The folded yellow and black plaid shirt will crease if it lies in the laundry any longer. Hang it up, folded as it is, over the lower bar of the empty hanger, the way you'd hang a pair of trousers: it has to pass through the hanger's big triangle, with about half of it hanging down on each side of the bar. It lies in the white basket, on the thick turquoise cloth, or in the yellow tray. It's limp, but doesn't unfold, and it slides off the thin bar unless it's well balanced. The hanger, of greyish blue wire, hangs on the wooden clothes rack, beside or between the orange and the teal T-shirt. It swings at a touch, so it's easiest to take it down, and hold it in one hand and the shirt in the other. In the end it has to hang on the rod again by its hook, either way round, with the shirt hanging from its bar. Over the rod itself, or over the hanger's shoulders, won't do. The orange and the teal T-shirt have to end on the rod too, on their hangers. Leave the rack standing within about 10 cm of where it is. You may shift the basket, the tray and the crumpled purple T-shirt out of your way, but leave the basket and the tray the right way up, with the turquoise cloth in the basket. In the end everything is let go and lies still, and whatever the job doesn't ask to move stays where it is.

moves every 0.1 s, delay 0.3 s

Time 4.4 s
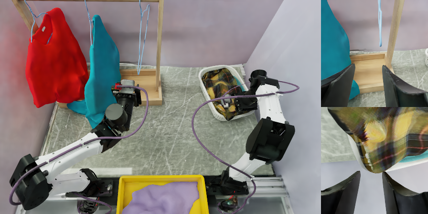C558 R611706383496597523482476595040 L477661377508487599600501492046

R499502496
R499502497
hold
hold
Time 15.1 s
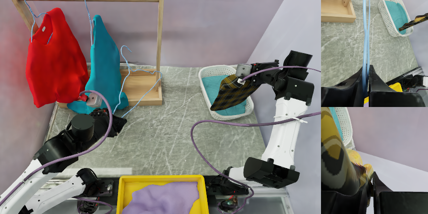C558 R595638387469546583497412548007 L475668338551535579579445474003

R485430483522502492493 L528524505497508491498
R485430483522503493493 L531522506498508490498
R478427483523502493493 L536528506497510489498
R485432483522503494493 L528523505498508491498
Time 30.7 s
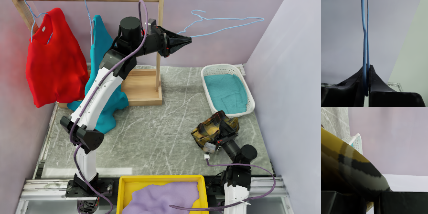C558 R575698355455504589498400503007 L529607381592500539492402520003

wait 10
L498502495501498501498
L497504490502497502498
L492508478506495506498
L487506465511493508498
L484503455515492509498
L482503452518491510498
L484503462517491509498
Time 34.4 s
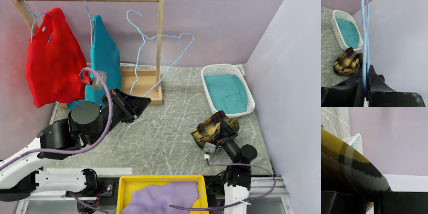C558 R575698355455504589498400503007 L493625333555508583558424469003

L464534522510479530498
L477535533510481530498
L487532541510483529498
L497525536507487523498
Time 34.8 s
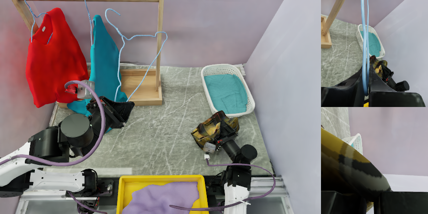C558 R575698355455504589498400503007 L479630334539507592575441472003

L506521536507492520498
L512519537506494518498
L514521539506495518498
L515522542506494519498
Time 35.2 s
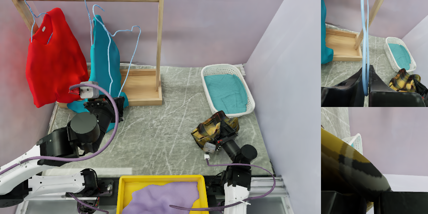C558 R575698355455504589498400503007 L474637345520505598590460483003

L517521542506495518498
L515520541506495517498
L513518543506495516498
L511515543507495515498
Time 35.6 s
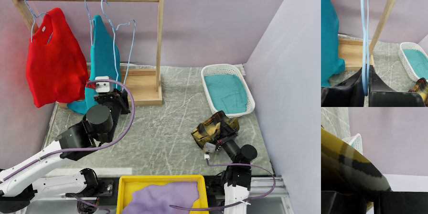C558 R575698355455504589498400503007 L476643358510502599597477490003

L509513541507496514498
L510513543505497512498
L509511545504498511498
L508507543503499509498
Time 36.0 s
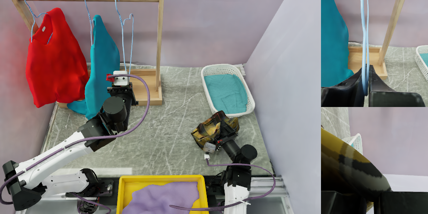C558 R575698355455504589498400503007 L478648371502498600600492498003

L507504544503500506498
L506496544503502503498
L506490537503503500498
L506498533502503500498
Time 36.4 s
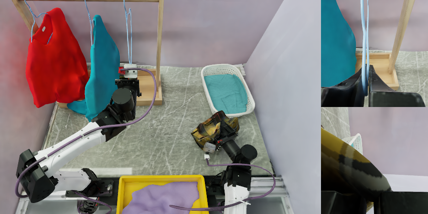C558 R575698355455504589497400503007 L478653383498496600600503502003

L508506527501504500498
L508510524500504500498
L506512519500503500498
L506511513500503499498
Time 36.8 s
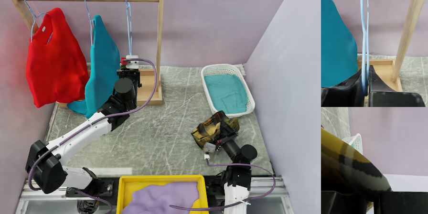C558 R575698355455504589497400503007 L477653393497494600600503503003

L506511509501503499498
L505515508
L505521508
L505525508497502501498
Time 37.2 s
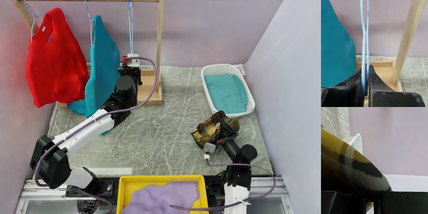C558 R575698355455504589497400503007 L478654397498492600600503502003

L504525507496502502498
L504524506497502502498
L504521506497502501498
L504519506497501501498
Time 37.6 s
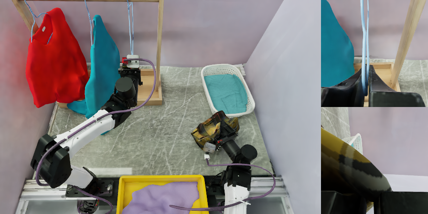C558 R575698355455504589497400503007 L478656398499491600600502502003

L504517506497501501498
L503516505496501502498
L503516505496501502498
L503516505496501502498
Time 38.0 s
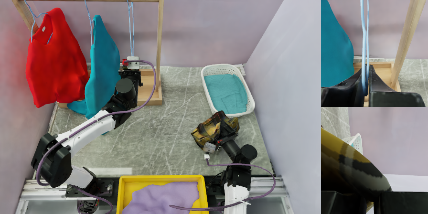C558 R575698355455504589497400503007 L478657398499491600600502501003

L503516504496501502498
L502513503497501501498
L501508501
L501504500
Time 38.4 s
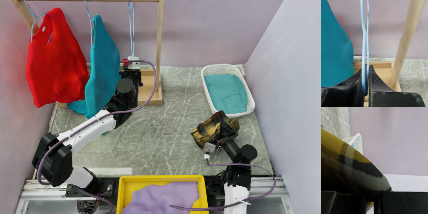C558 R575698355455504589497400503007 L479659399499492600600503501003

L501502500
hold
L500502500
L500502500
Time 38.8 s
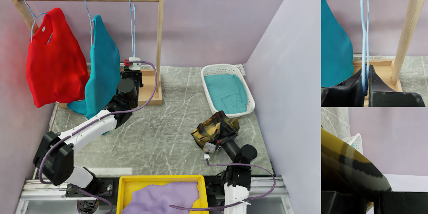C558 R575698355455504589497400503007 L479660399500493600600503500003

L499502500
hold
L499502500
L499502500
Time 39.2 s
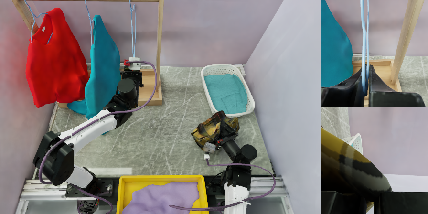C558 R575698355455504589497400503007 L479661399500493600600503500003

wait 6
L499501500500500501518
L499501500500500501518
L500500500500500500516
L501497499
L501496499
L501495499
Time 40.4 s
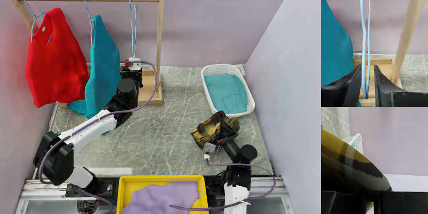C558 R575698355455504589497400503007 L479662399500495600600504500020

L501496499
L500492501504499499500
L500489502505498498500
L499486503507497498500
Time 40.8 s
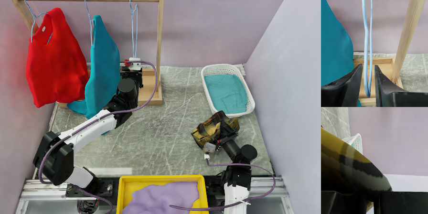C558 R575698355455504589497400503007 L479662399500495600600504500020

L498486504507496499500
L498488503506496500500
L498490502505497500500
L499491501503498500500
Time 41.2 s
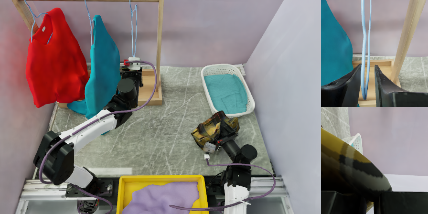C558 R575698355455504589497400503007 L479660400499491600600502502020

L499493501503498500500
L500495500
L500495501
L500496501
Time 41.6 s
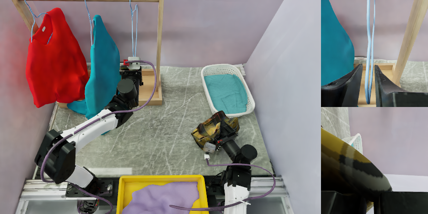C558 R575698355455504589497400503007 L478659400496489599600501504020

L501496500
L501497500
L501497500
L502497500
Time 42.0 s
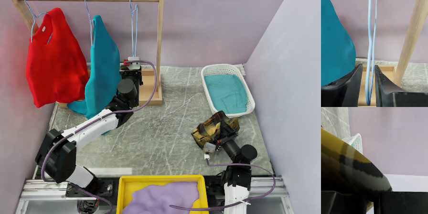C558 R575698355455504589497400503007 L477659401495488599600502506020

L502498500
L501498500
L501497500
L500497500
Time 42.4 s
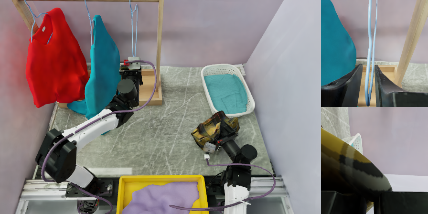C558 R575698355455504589497400503007 L477658401495488599600502506020

L500497500
L500497500
L501492497500502498500
L503488494501503496500
L502490494500503497480
L502492494500503497480
L500493495500503497488
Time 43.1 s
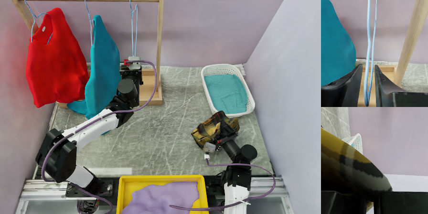C558 R575698355455504589497400503007 L478657401495487599600502506020

L500492495500502497500
L500492495501502497500
L500492495501502498500
L500493496
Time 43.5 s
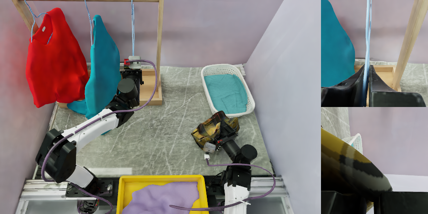C558 R575698355455504589497400503007 L478657401495488599600501505004

L500494497
L501497498
hold
hold
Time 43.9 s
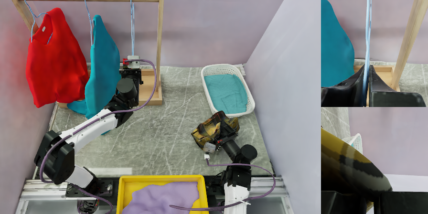C558 R575698355455504589497400503007 L478655399496487599600500504004

L500502501
L500502501
hold
hold
L499502500
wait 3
R499497500 L500498500
R499493500 L500494499
R499485501 L501484495
R500477502 L501475491499500500498
R499467503500500499493 L501468479
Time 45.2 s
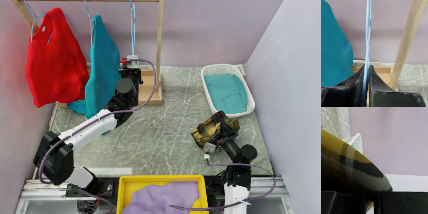C558 R575698355455504589498400503007 L478655399497487599600499503004

R498461504 L499466468500500498498
R498457504500500499493 L495478458499500498498
R498457504 L493489455497500497498
R500466503498501499493 L491501461496499498498
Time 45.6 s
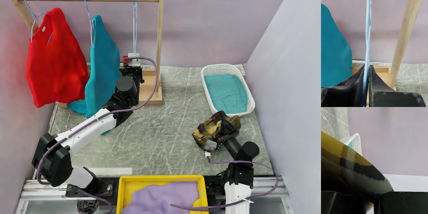C558 R575690356455505589498400505007 L480649395500487599600499500004

R498465503 L489517464492500498498
R496461503498499498493 L488527467488502498498
R495458504 L489531468487503498498
R494454505499499498493 L487529467486505496498
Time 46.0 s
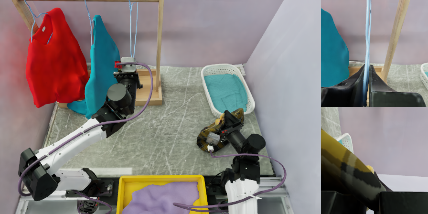C558 R575678357456506590497400506007 L479640380503484599600492496004

R494455505 L487530467485506494498
R494456505498499498493 L487533469484506494498
R494454506 L490536468483508494498
R493453506499500498493 L492538468483510495498
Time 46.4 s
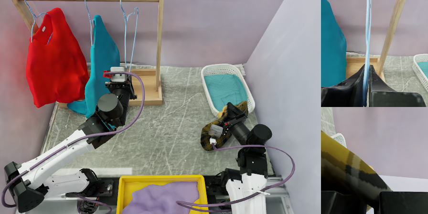C558 R573665360455508589496400508007 L475642369508491599598485491004

R492455506499500498493 L493539468483510495498
R492455507 L493538467483511495498
R493455508499500498493 L494538466482511495498
R492457508 L494537468482511496498
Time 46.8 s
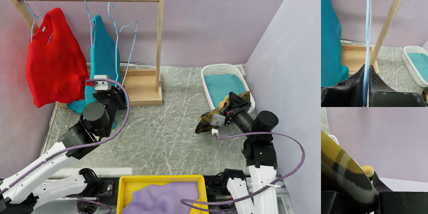C558 R571651363454511588495401510007 L470645358515500599595473485004

R491456508499500498493 L499539471482511495498
R490457508 L503539473483511495498
R490458507499500498493 L505537476484510494498
R490455507 L515542484484511494498
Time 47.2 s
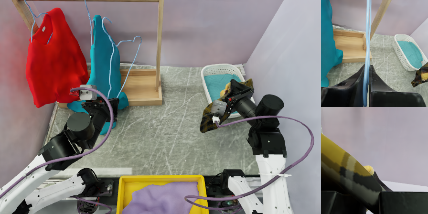C558 R569639368455514588494401513007 L466649347527508596589461478004

R490456509499500499493 L523543489484512493498
R490462508 L526540494485511493498
R491466507 L532538499486511492498
R492470504499500499493 L536535503488510491498
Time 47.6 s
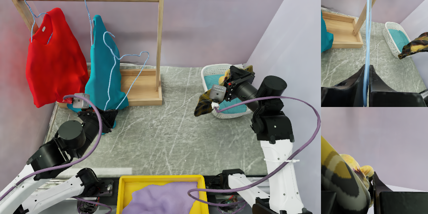C558 R565626373454516587492401514007 L468656340539515591582450473004

R491470504 L541534507489510489498
R492470503500500499493 L544532510490510488498
R492474502 L545528512491510486498
R493476502499500499493 L544523512492510485498
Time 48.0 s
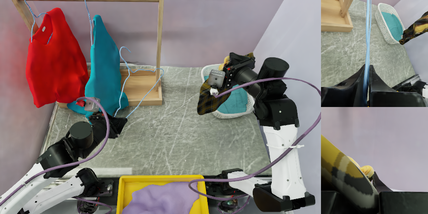C558 R562615378455518587491402516007 L478670339551525582575440471004

R494479500 L544520512493510484498
R495480499 L544519511494510483498
R496484498 L544518511494510483498
R496486497 L543517513494510482498
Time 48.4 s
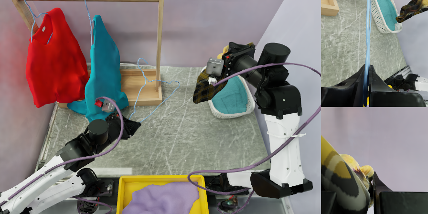C558 R560608381455520587490402517007 L489679341560528575567431472004

R496486497 L542515516494510480498
R496489496 L534509515495508482498
R496491494 L529502518496507478498
R497492493 L526497521497507475498
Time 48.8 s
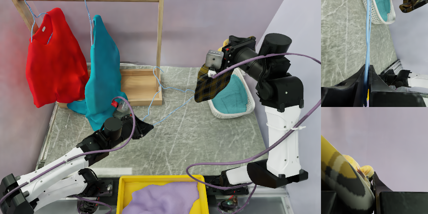C558 R559605382456521587489402518007 L501690344570530565556421475004

R498492493 L519495518498505479498
R498491493502498501493 L515496519497505480498
R498490494503498501493 L512489517499505479498
R497490494503498501493 L510489520499504479498
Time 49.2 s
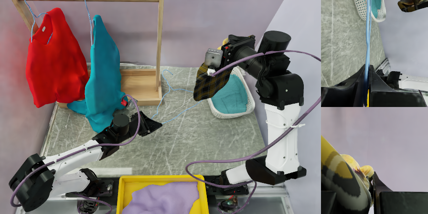C558 R559605382456523587489403520007 L510696351578522558540411480004

R498494496 L506493514499503485498
R498496497 L505491510500503486498
R499496497 L504489508501502487498
R499496498 L503495511500502489498
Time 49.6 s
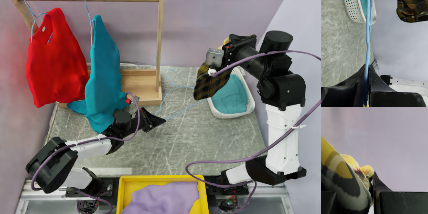C558 R559604382456521587489402518007 L513697356582514555527405484004

R499496498 L502498511499501490498
R499496498 L502495511500501491498
R499496498 L502493511501501491498
R499496498 L503493512501501491498
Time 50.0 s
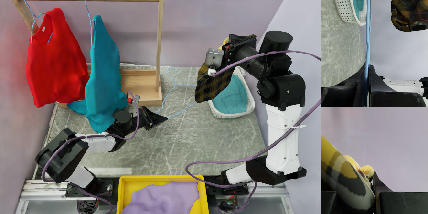C558 R559604382456521587489402518007 L514696358584508553518403485004

R499496498 L502492511502500492498
R500496498 L502490509502500493498
R500497498 L501487507504499495498
R501497498 L500487507504499496498
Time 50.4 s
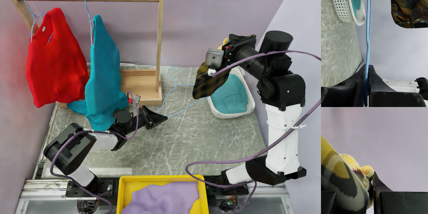C558 R558604381456521587489402518007 L515698359586505552512401489004

R501498498 L500490508504499497498
L500491508503499497498
L500492507503499497498
L500497504
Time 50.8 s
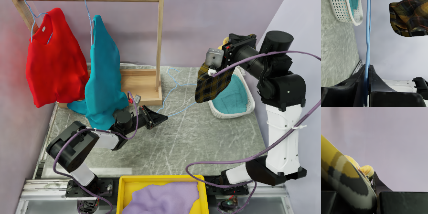C558 R558603381455520587489402517007 L515696360586502551510401488004

R500502501
R500502502
R500502501
R500502502
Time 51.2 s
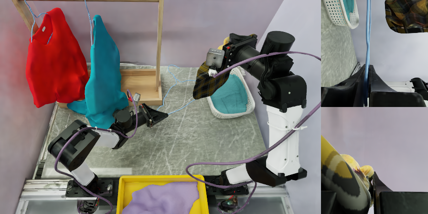C558 R558603381455520587489402517007 L515694361586498552507401485004

R500502502
R500502501
R500502501
R500502501
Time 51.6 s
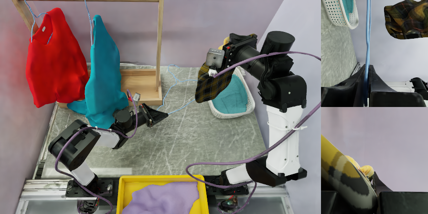C558 R558603381455520587489402517007 L515694361585498552507401485004

R500502501
R500502501
R500502501
R500502501
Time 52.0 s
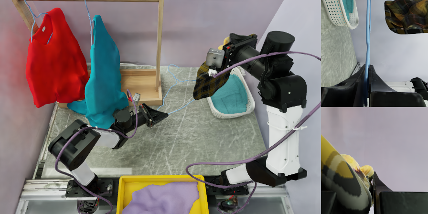C558 R558603381455520587489402517007 L515694361585498552507401485004

R500502501
R500502501
hold
hold
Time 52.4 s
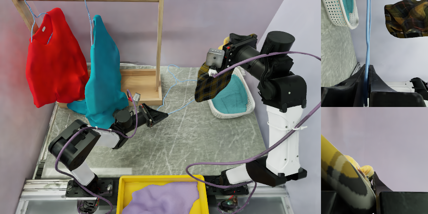C558 R558603381455520587489402517007 L515694361585498552507401485004

hold
hold
hold
hold
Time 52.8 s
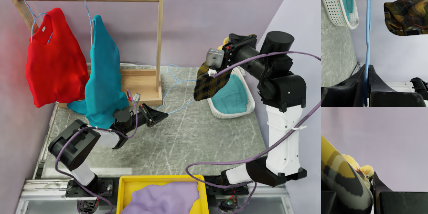C558 R558603381455520587489402517007 L515694361585498552507401485004

hold
hold
hold
hold
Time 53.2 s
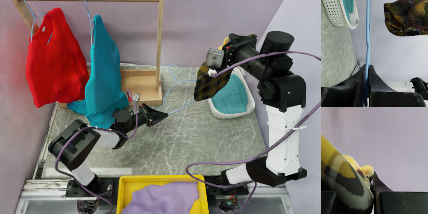C558 R558603381455520587489402517007 L515694361585498552507401485004

hold
hold
hold
hold
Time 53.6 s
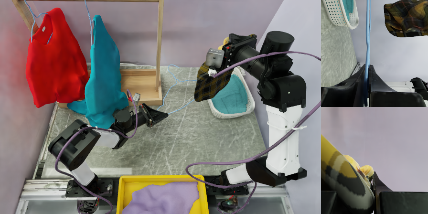C558 R558603381455520587489402517007 L515694361585498552507401485004

hold
hold
hold
hold
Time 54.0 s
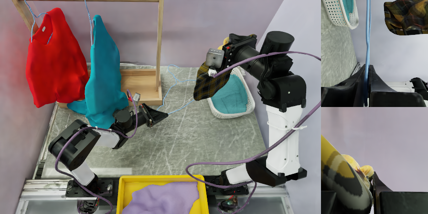C558 R558603381455520587489402517007 L515694361585498552507401485004

hold
hold
hold
hold
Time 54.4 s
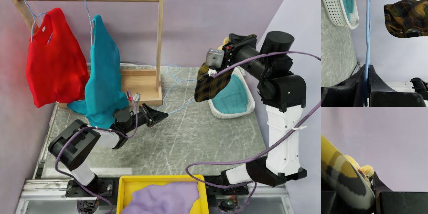C558 R558603381455520587489402517007 L515694361585498552507401485004

hold
hold
hold
hold
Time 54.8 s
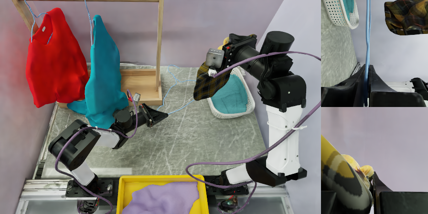C558 R558603381455520587489402517007 L515694361585498552507401485004

hold
hold
hold
hold
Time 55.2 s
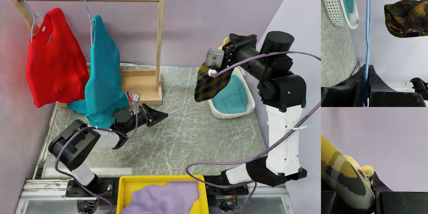C558 R558603381455520587489402517007 L515694361585498552507401485004

hold
hold
hold
hold
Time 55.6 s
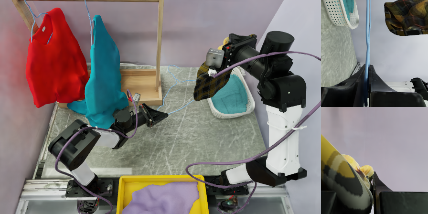C558 R558603381455520587489402517007 L515694361585498552507401485004

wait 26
L509499498498500499498
L518498496496500498498
L532497494493500496498
L544493492491500494498
L546491494491500493498
L544486496490498492498
L541483498490497492498
